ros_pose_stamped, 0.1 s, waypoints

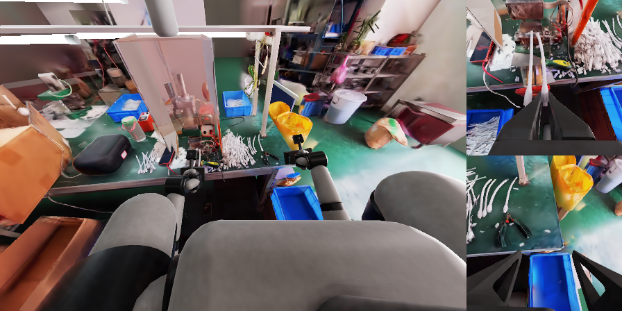R 569 -278 112, 74 -11 -66, 3 -98 20, 89. L 461 236 107, 74 3 -67, 3 -100 0, 11. Base. Camera 65 59 630, 70 0 -72, 0 -100 0
right_pose: {position: {x: 0.5690, y: -0.2782, z: 0.1119}, orientation: {x: 0.910, y: 0.055, z: 0.402, w: 0.087}}
right_gripper: {position: 0.0891}
left_pose: {position: {x: 0.4615, y: 0.2362, z: 0.1071}, orientation: {x: -0.914, y: -0.013, z: -0.406, w: 0.008}}
left_gripper: {position: 0.0111}
base: {forward: 0.0000, left: 0.0000, turn_left: 0.000}

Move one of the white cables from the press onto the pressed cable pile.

right_pose: {position: {x: 0.5688, y: -0.2780, z: 0.1124}, orientation: {x: 0.911, y: 0.056, z: 0.400, w: 0.085}}
left_pose: {position: {x: 0.4555, y: 0.2431, z: 0.1257}, orientation: {x: -0.913, y: -0.015, z: -0.407, w: 0.015}}
left_gripper: {position: 0.0044}
base: {forward: 0.0000, left: 0.0000, turn_left: -0.001}
